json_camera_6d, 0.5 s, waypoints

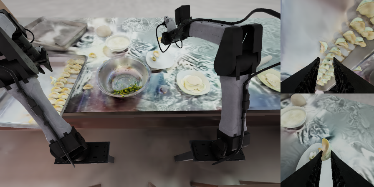R 145 -330 717, -35 -18 92, 89 -38 26, 22. L -493 -121 609, -2 54 84, 91 -34 24, 36. Camera 541, 1 -54 -84
{"right": {"position": [0.145, -0.330, 0.717], "rotation": [-0.297, -0.909, -0.293, 0.890, -0.375, 0.261], "gripper": 0.022}, "left": {"position": [-0.493, -0.121, 0.609], "rotation": [-0.411, -0.774, 0.482, 0.911, -0.337, 0.236], "gripper": 0.036}}

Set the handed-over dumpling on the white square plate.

{"right": {"position": [0.153, -0.313, 0.744], "rotation": [-0.312, -0.914, -0.258, 0.889, -0.377, 0.259], "gripper": 0.021}, "left": {"position": [-0.515, -0.111, 0.637], "rotation": [-0.406, -0.773, 0.487, 0.914, -0.333, 0.232], "gripper": 0.037}}
